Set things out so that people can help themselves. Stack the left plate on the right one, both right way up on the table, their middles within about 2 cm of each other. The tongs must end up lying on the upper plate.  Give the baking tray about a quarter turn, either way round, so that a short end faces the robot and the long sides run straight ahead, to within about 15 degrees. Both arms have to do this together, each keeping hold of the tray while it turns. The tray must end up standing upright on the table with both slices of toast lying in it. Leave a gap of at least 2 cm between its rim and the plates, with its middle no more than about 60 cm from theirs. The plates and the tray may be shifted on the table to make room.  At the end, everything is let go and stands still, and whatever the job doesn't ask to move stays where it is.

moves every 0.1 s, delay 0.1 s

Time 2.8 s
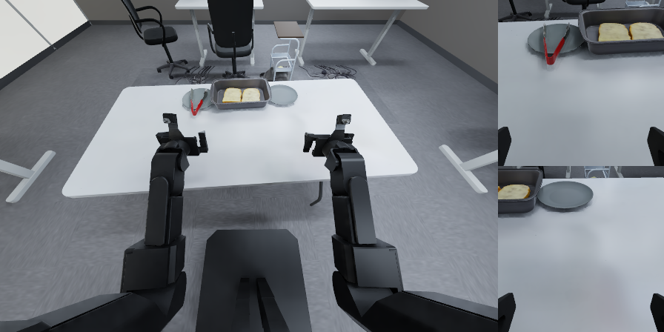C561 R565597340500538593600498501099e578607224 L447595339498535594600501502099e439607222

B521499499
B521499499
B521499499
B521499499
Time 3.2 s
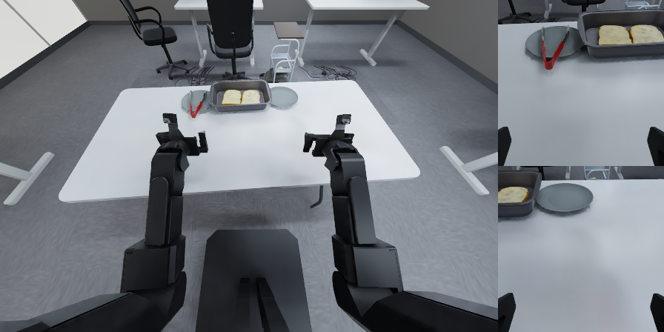C560 R563598340501538593600498500099e576608224 L446596339498535594600501501099e437608222

B521499499
B521499499
B521499499
B521499499
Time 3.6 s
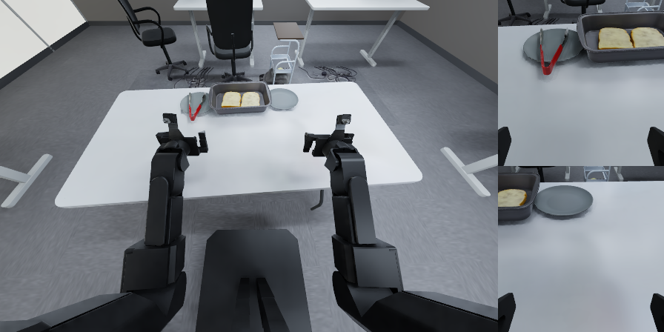C560 R565598341500538593600498500099e578607224 L448596339498535594600501502099e440608222

B521499499
B521499499
B521499499
B521499499
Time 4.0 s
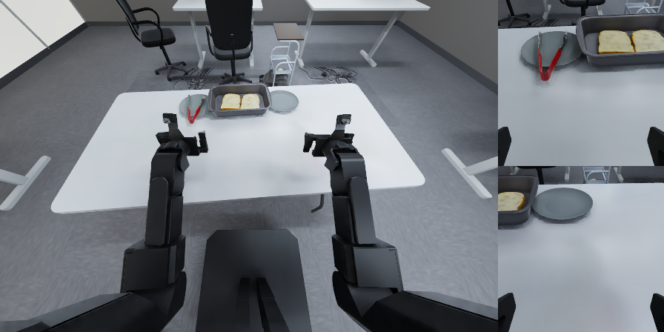C560 R563595340501538593600498500099e576605224 L446593339498535594600501501099e437605222

B520499499
B520499499
B520499499
B521499499
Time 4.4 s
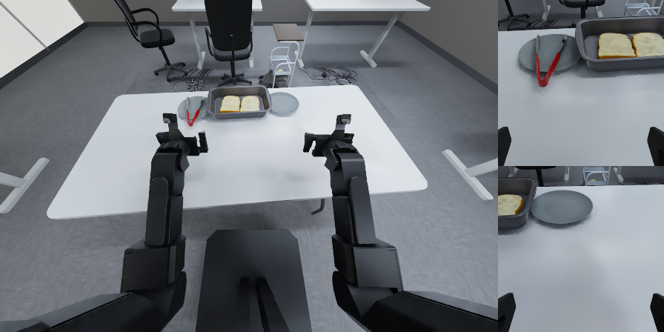C560 R566596344501538593600498500099e579606227 L449594343499535594600501501099e440606226

B521499500
B521499499
B521499499
B521499499
